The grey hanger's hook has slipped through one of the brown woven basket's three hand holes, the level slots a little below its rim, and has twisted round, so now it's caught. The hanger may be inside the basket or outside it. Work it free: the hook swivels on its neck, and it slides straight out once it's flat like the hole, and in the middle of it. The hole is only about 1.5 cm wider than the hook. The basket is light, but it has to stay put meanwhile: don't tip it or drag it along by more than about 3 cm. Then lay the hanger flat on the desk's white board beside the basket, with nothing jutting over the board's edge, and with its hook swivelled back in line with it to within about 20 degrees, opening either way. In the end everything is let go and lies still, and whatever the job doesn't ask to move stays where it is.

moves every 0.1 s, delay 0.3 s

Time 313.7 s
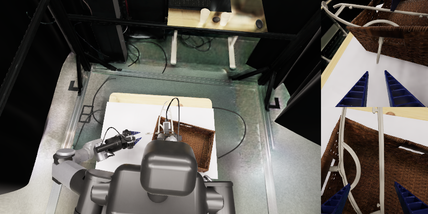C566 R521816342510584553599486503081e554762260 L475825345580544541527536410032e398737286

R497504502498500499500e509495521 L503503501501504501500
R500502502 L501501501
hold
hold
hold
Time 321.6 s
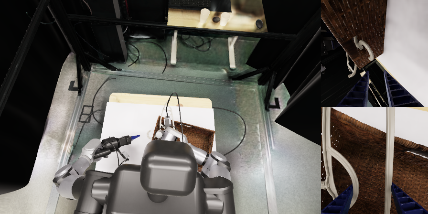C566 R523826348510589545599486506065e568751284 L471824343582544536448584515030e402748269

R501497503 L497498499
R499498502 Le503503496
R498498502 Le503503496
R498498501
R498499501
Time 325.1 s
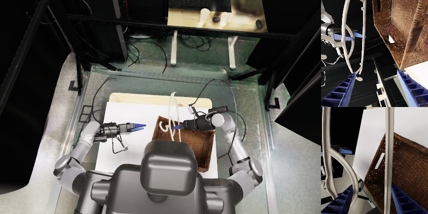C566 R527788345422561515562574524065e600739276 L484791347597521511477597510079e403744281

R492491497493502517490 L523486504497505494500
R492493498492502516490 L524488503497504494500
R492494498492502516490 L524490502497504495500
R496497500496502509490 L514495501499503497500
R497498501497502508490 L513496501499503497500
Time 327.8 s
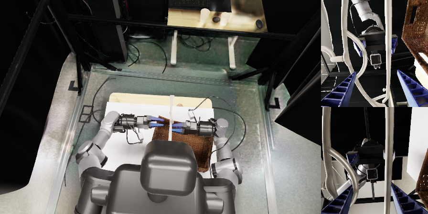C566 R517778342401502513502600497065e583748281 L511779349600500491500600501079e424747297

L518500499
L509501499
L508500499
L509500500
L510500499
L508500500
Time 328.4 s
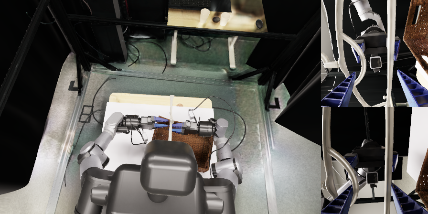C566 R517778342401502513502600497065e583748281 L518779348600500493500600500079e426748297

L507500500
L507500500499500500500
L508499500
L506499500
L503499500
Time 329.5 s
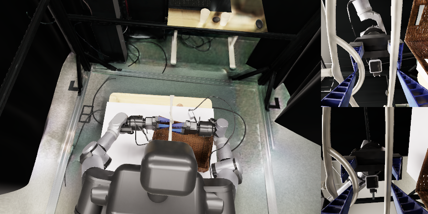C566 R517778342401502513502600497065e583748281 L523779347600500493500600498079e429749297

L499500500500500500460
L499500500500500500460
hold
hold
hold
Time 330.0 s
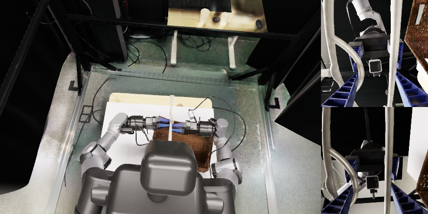C566 R517778342401502513501600497065e583748281 L523779347600500493500600499066e428749297

hold
R500501500500500500517
R500500500500500500517
R500500500500500500513
hold
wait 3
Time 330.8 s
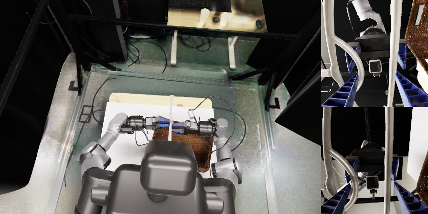C566 R517778342401502513501600498080e583748281 L523779347600500493500600499066e428749297

R510500499 L491500501
R520500498 L481500501
R530499499 L470503502501500507490
R534499498 L466504502501500513490
R526499499 L476501501501500510490
R525499500 L477503499501501511490
R529499498 L470507499501501515490
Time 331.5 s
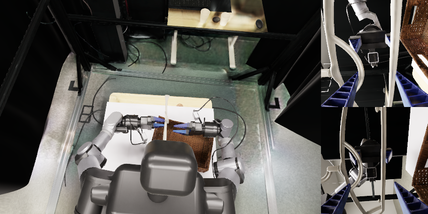C566 R528778340401502513502600498080e585745283 L512780349599509494491600499066e420746296

R523500500 L476505501501500511490
R515500501e494484521 L479506499501501510490
R515499500 L471510500501501515490
R511500500 L477506503501500511490
R504500500 L481507501501501510490
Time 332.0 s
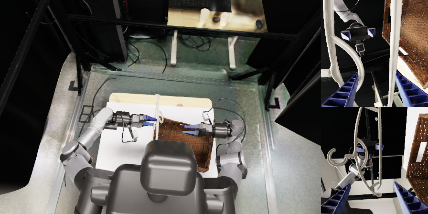C566 R539778339401501513501600498080e587740288 L499783349595529493471596501066e407738295

L472513500501500515490
L478508503501500511490
L482509501501501510490
L474516501501501515490
L480510502501500511490
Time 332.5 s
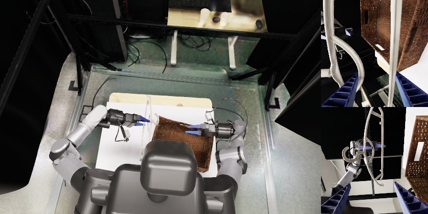C566 R542778339401502514502600498080e586737292 L486788351586550494450586503066e399729296

L482510502501500510490
L475518502501501515490
L481511503501500510490
L484511502501500510490
L476520501501500516490
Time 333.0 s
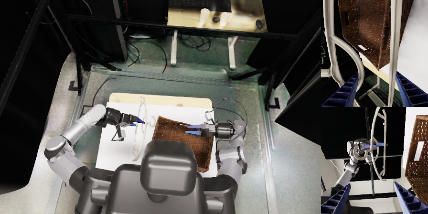C566 R542778339401502514502600498080e586737292 L473796351571570494430571504066e397723297

L485512502501501510490
L486513502500501510490
L478522502500500515490
L477525502501501517490
L479525502501501518490
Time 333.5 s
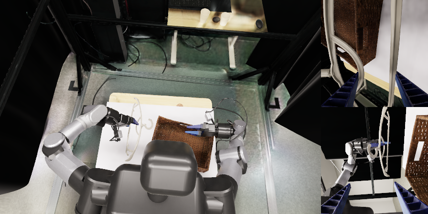C566 R542778339401502514502600498080e586737292 L464803353556583496417556505066e396719300

L482525502501501517490
L484526501501501517490
L484527501501501518490
L486527501501501517490
L487528501501501517490
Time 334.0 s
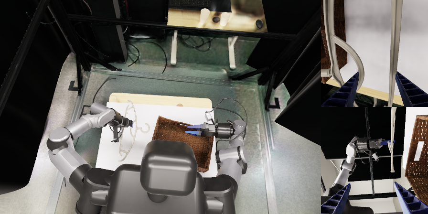C566 R542778339401502514502600498080e586737292 L452818354525597498403526506066e401719304

L488528501500501518490
L491528501500500517490
L493526502501500515490
L495516501500501509490
L497512502500500504490
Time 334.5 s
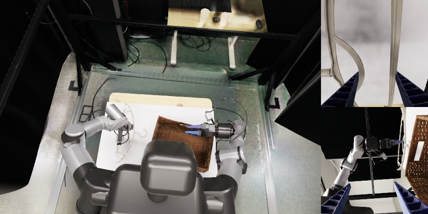C566 R542778339401502514502600498080e586737292 L445833354494600500400494507066e412725310

L496513503
L499514501
L497511500
L499508501
L500507501
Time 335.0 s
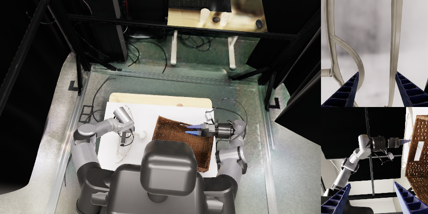C566 R542778339401502514502600498080e586737292 L444841354485599500401485507066e421730311

L500507501
L499506500
L499506500
L499506501
L499504501
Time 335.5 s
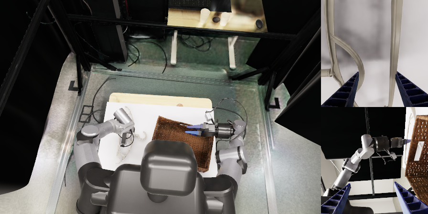C566 R542778339401502514502600498080e586737292 L444844355485599500401485507066e423733311

L499502500
hold
hold
hold
hold
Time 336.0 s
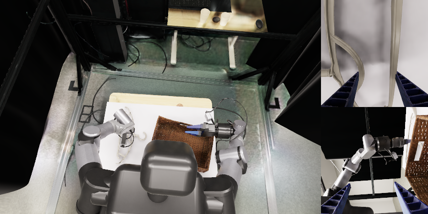C566 R542778339401502514502600498080e586737292 L443846355485599501401485507066e424734310

hold
hold
L500500500500500500515
L500500500500500500515
L500500500500500500512
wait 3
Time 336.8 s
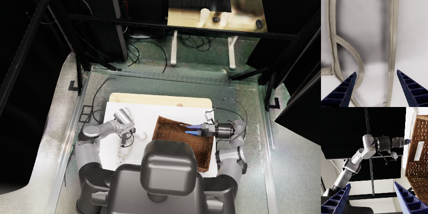C566 R542778339401502514502600498080e586737292 L443846355485599501401485507079e424733310

hold
L501494500
L502488500
L503474501
L506464502
L507453503
L507447502
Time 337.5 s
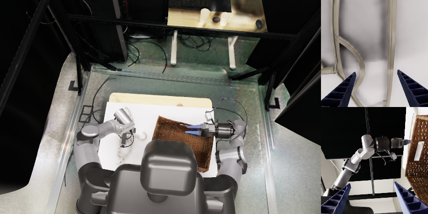C566 R542778339401502514502600498080e586737292 L444841353484599500401484507080e421730311

L506445503
L507446502
L504468501
L503490502e498489503
Le500494503
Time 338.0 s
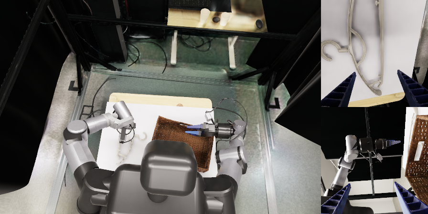C566 R542778339401502514502600498080e586737292 L446815354484599500401484507080e413719313

L499498502
L498499501
L499499501
hold
hold
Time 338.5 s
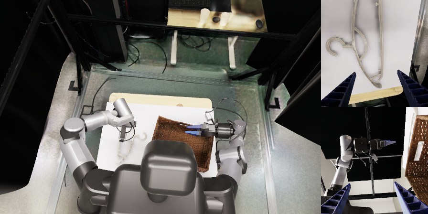C566 R542778339401502514502600498080e586737292 L447813354485599501401485507080e412715314

hold
hold
hold
hold
hold
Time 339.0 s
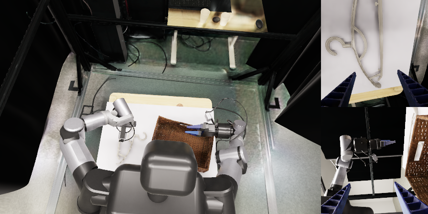C566 R542778339401502514502600498080e586737292 L447813354485599501401485507080e412715314

hold
hold
hold
hold
hold
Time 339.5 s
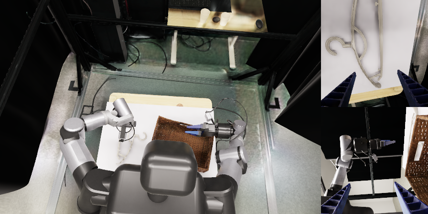C566 R542778339401502514502600498080e586737292 L447813354485599501401485507080e412715314

hold
hold
hold
hold
hold
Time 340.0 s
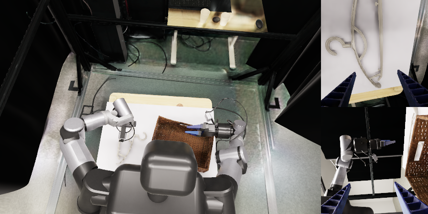C566 R542778339401502514502600498080e586737292 L447813354485599501401485507080e412715314

done
